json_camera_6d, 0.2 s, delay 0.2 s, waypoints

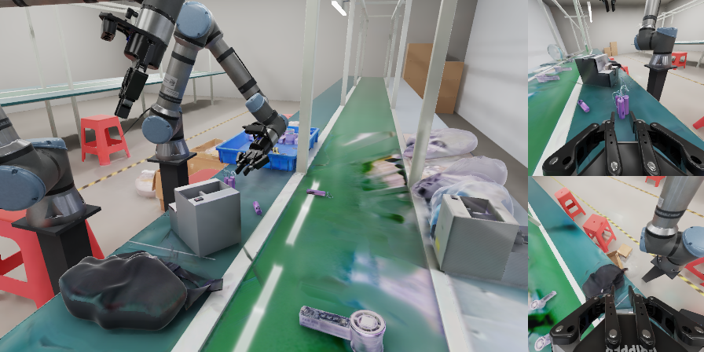R -305 -137 694, -35 94 -1, -51 -18 84, 31. L -79 -17 1155, -47 66 -58, -84 -13 53, 32. Camera 477, 1 -93 -36
{"right": {"position": [-0.305, -0.137, 0.694], "rotation": [-0.789, -0.301, -0.536, -0.506, -0.177, 0.844], "gripper": 0.031}, "left": {"position": [-0.079, -0.017, 1.155], "rotation": [-0.271, -0.740, -0.615, -0.838, -0.133, 0.530], "gripper": 0.032}}

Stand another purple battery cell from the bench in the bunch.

{"right": {"position": [-0.305, -0.137, 0.694], "rotation": [-0.781, -0.301, -0.547, -0.518, -0.177, 0.837], "gripper": 0.032}, "left": {"position": [-0.070, 0.019, 1.135], "rotation": [-0.775, -0.571, -0.270, -0.451, 0.202, 0.869], "gripper": 0.032}}
